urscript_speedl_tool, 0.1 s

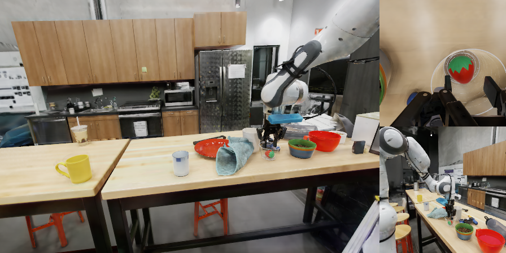R 378 354 794, -1 100 1, -100 -1 -7, 48. Camera 421, -1 28 96, 100 5 0

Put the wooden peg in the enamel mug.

speedl(in_tool([-0.003, -0.286, -0.056, 0.00, 0.02, 0.88]), a=5)
rq_move(116)
